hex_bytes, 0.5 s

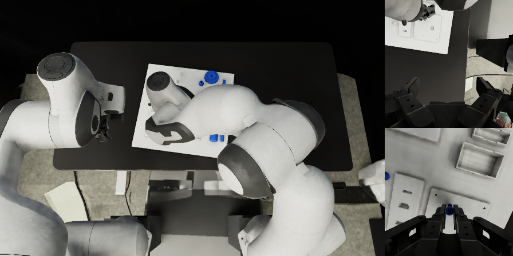R -100 1056 375, 0 100 -1, 12 -1 -99, 11. L -249 780 266, 1 100 0, 2 0 -100, 85. Camera 1108, 0 95 31, 100 0 0

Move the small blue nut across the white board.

80680782A800800800F7B800800800800800800003
